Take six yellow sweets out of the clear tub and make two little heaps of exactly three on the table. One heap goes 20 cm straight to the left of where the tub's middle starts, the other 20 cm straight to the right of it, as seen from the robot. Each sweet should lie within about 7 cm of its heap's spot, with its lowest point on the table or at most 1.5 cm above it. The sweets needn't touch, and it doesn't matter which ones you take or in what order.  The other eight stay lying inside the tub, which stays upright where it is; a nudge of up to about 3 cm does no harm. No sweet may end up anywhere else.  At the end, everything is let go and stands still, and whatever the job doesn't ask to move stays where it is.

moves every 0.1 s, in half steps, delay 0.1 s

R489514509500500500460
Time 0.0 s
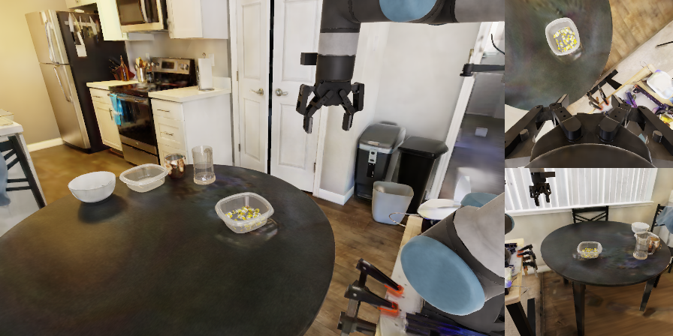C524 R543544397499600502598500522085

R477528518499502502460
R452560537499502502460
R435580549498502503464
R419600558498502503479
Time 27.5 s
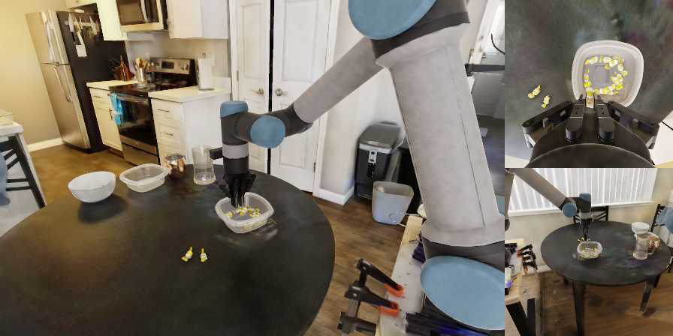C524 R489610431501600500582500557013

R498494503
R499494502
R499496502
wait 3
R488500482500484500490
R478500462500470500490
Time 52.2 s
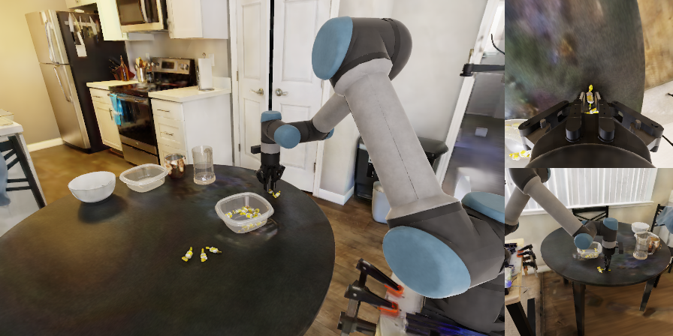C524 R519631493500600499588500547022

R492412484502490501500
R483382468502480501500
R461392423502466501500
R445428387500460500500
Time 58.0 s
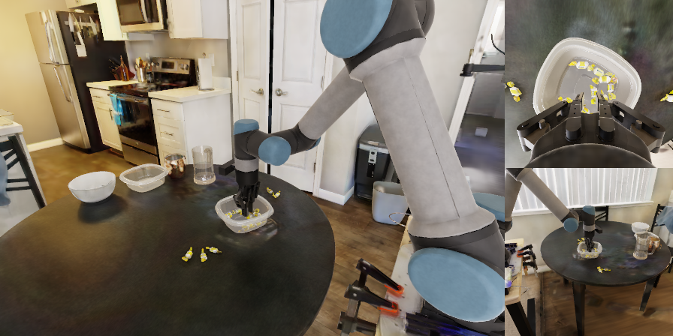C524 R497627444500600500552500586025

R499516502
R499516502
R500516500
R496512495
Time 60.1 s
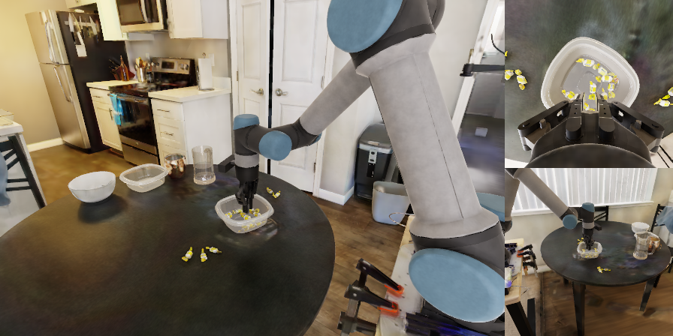C524 R497626443500600500538500592023

R497530508
R499518502
R499518502
R500516500
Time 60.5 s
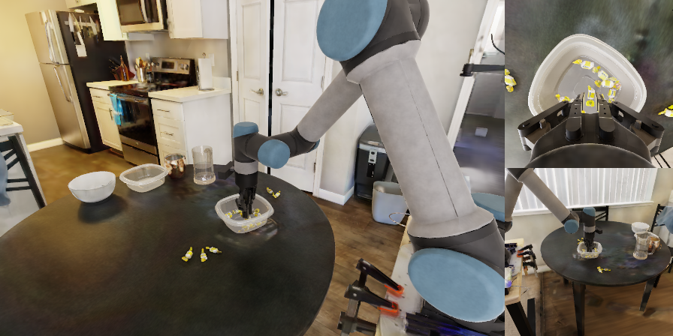C524 R496630444500600500536500593023

R500518500
R500512500
R500508500
R500504500500500500495
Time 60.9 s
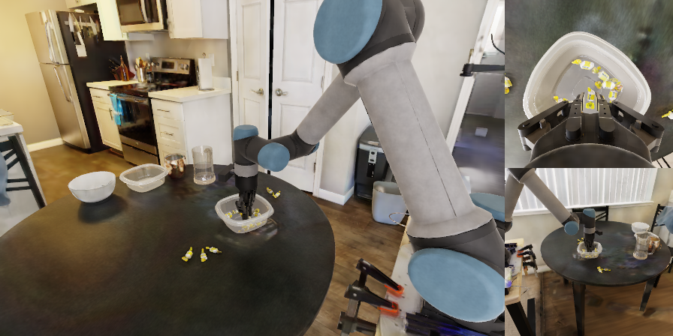C524 R496631444500600500536500593023

R500504500500500500495
R500504500500500500491
R501502498500500500495
R501500498500500500483
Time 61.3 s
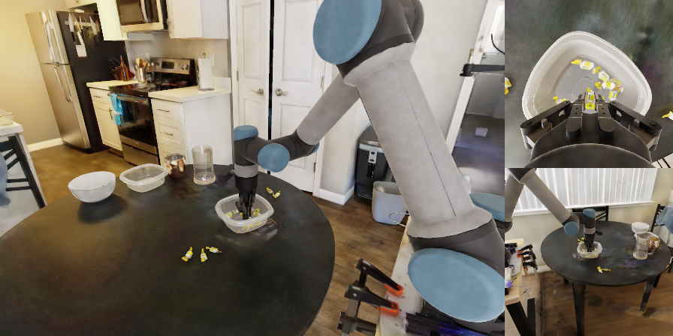C524 R496632444500600500536500593013

R501498498500500500487
R500498500500500500487
R500498500500500500488
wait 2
R500486500
R500474500
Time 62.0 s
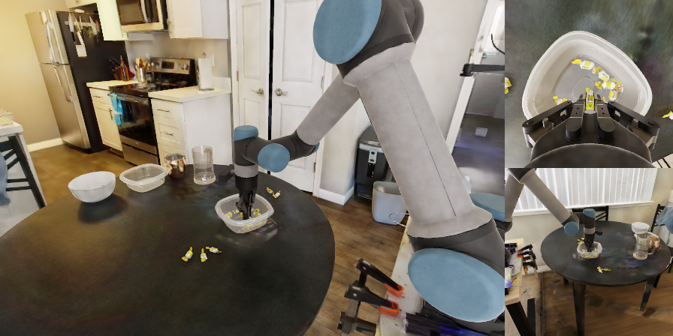C524 R496631444500600500536500593013

R500442500
R499418502
R511400523
R524402542
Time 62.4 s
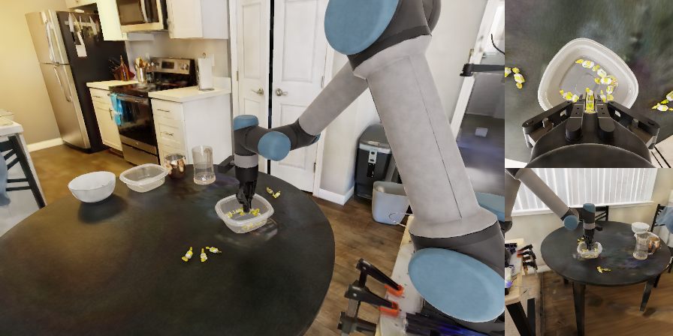C524 R497619444501600500536500593013

R530430551
R527458544
R516486526
R506490512
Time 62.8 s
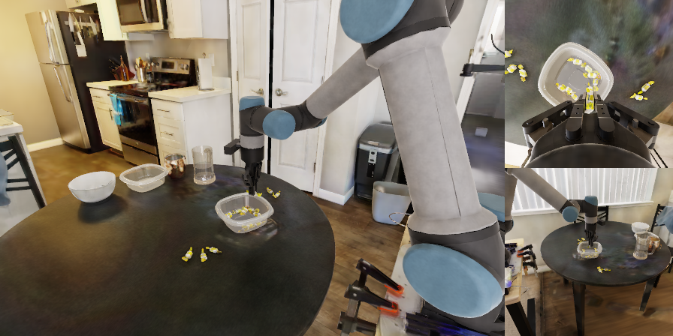C524 R502610452500600500537500593013

R498494503
R498496503
R498496503
R499496502
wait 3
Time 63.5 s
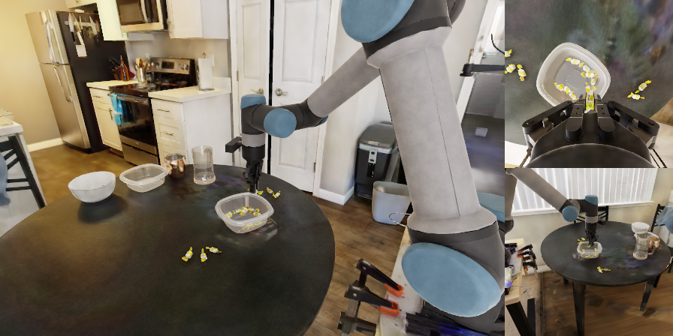C524 R502610452500600500536500593013

hold
R509500519
R519502538
R542504582
R557508610
R564542620
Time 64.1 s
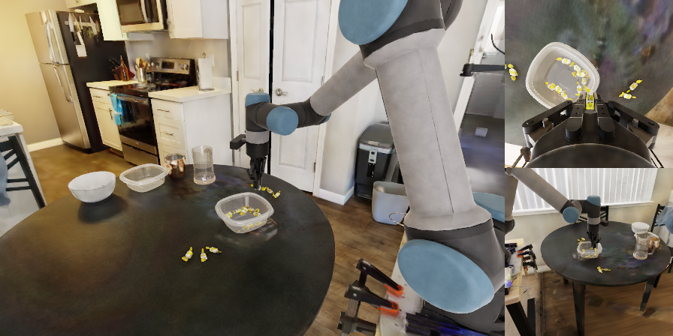C524 R508610465500600501536500593013

R558574608
R537604566
R518610530
R504586501
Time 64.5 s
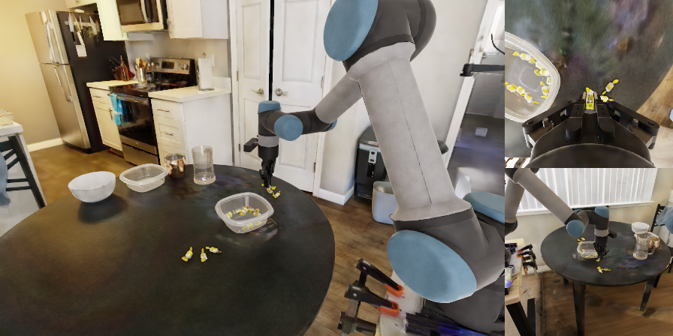C524 R516624479500600501536499593013

R504556498
R502526497
R502518497
R502512497498500499514
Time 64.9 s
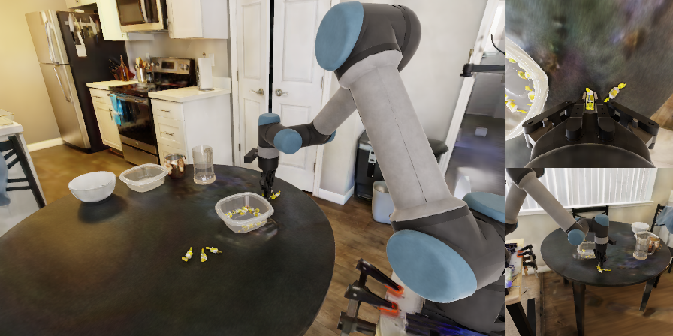C524 R516631479500600501536499593013

R502508497498500499510
R502508497498500499510
R501506496
R500506497
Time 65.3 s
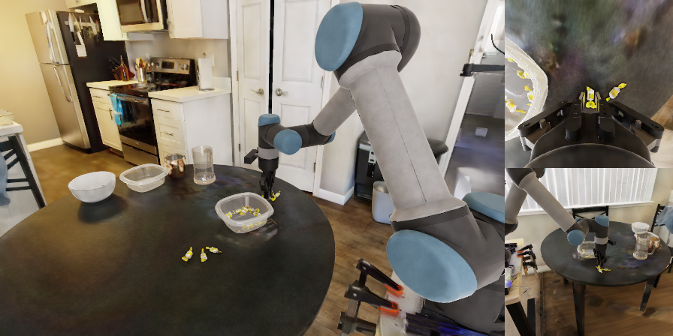C524 R516631479500600500536500593023

R501504498
R501504498
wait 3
R500484500
R500466500
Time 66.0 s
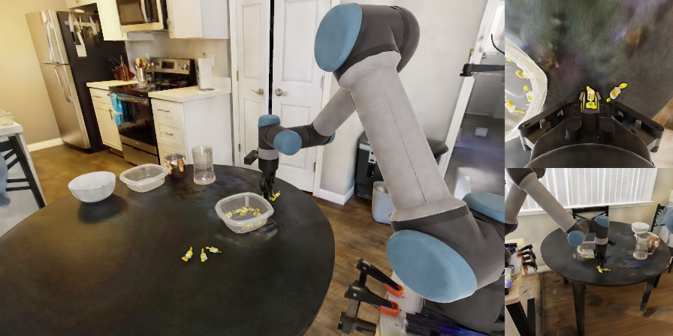C524 R516631479500600500536500593023

R500420500
R499388502
R498364503
R498364503
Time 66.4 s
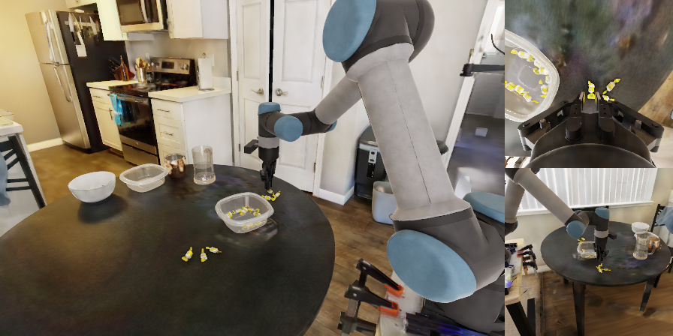C524 R516615478501600499536501593023

R498392503
R498422503
R498462503
R499478502
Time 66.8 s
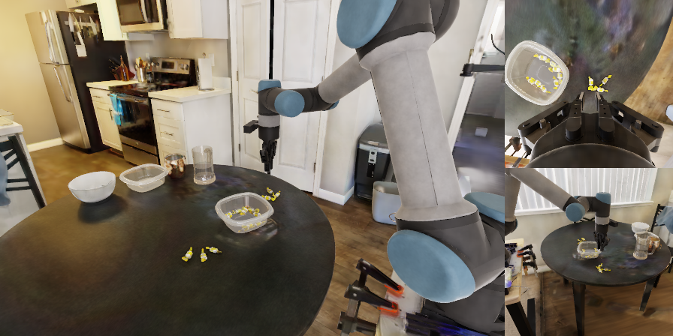C524 R516600478501600499536501593023

R499490502
R499492502
R499492502
R499492502
R499494502
hold
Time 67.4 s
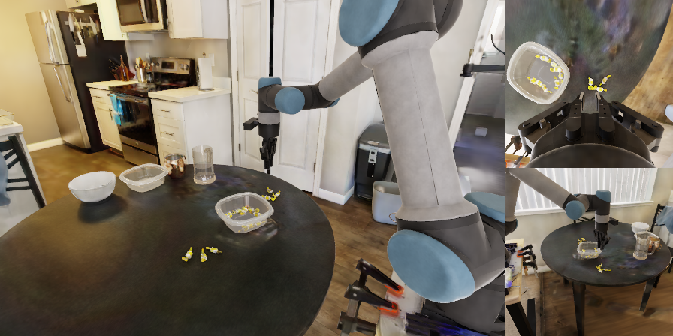C524 R516600479501600500536500593023

hold
hold
hold
hold
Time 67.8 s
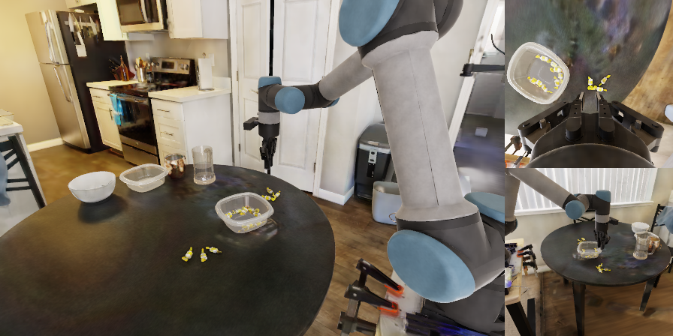C524 R516599479500600500536500593023

hold
hold
hold
hold
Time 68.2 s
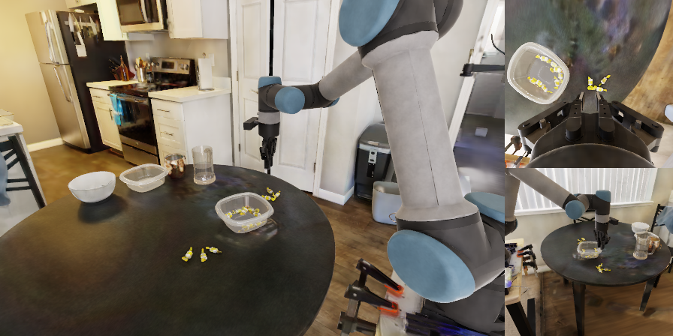C524 R516599479500600500536500593023

hold
hold
hold
hold
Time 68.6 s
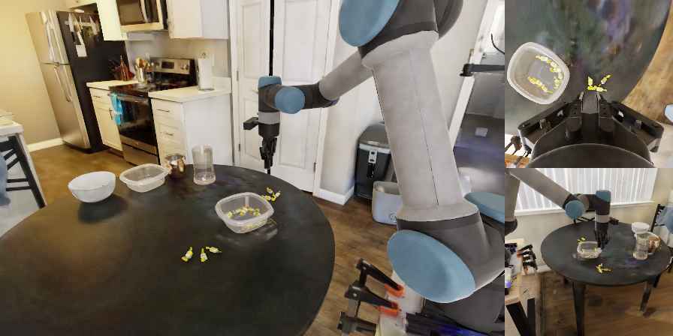C524 R516599479500600500536500593023

done
